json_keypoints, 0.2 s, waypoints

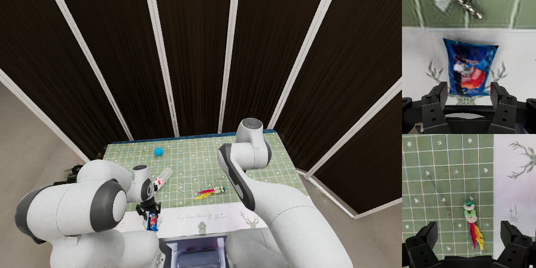R 335 -224 312, 3 1 -100, -100 -3 -3, 72. L 182 250 48, -47 -3 -88, 7 -100 0, 50. Camera -80 -44 1064, 65 0 -76, -2 -100 -2
{"right": {"points": [332.0, -224.2, 431.9, 381.3, -222.4, 313.2, 289.5, -224.8, 310.6]}, "left": {"points": [238.7, 254.3, 154.0, 184.7, 215.4, 48.3, 179.9, 285.1, 48.2]}}

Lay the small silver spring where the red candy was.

{"right": {"points": [326.7, -180.0, 411.8, 356.1, -179.6, 292.6, 304.2, -179.2, 291.1]}, "left": {"points": [252.1, 270.9, 200.4, 198.0, 232.0, 94.6, 193.3, 301.6, 94.5]}}
